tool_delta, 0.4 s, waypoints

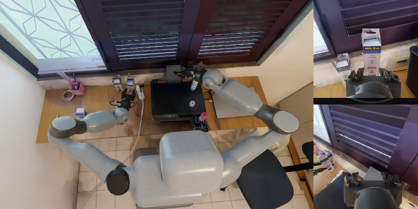R 133 921 637, -48 62 62, 76 -7 65, 72. L -200 1120 596, 7 42 91, 98 12 -13, 49. Camera 1284, 0 92 39, 100 0 0

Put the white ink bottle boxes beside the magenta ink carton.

R446616498499485492499 L436468566515491477496
